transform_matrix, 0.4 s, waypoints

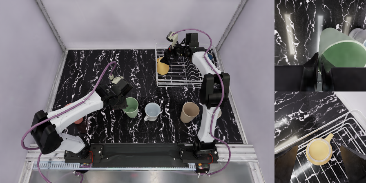R 537 -150 170, 47 76 -45, 85 -52 1, 87. L 211 97 144, 45 -10 -89, 6 -99 14, 5. Camera -174 12 952, 50 1 -86, 0 -100 -1
right matrix: 0.225 0.853 0.470 0.537 0.391 -0.521 0.759 -0.150 0.892 0.013 -0.451 0.170; gripper: 0.087
left matrix: 0.892 0.056 0.449 0.211 0.112 -0.989 -0.099 0.097 0.438 0.138 -0.888 0.144; gripper: 0.005

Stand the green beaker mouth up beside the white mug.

right matrix: 0.239 0.862 0.446 0.531 0.410 -0.506 0.759 -0.150 0.880 0.002 -0.475 0.166; gripper: 0.088
left matrix: 0.903 0.080 0.423 0.207 0.108 -0.993 -0.044 0.105 0.417 0.085 -0.905 0.130; gripper: 0.000
